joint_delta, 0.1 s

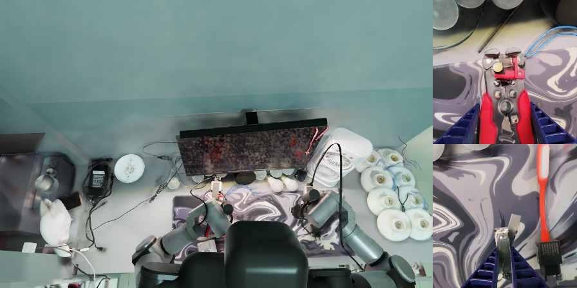R joints -12 -57 20 -127 -49 93 -39, 262 -287 75, 14 -1 -99, -12 -99 0, 16. L joints -24 21 -43 -124 9 106 36, 306 77 77, 38 -1 -93, -5 -100 -1, 63. Camera 60 54 1274, 41 2 -91, 1 -100 -2

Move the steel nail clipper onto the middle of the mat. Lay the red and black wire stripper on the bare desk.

R488509511497505510511484 L509513504486504497501458
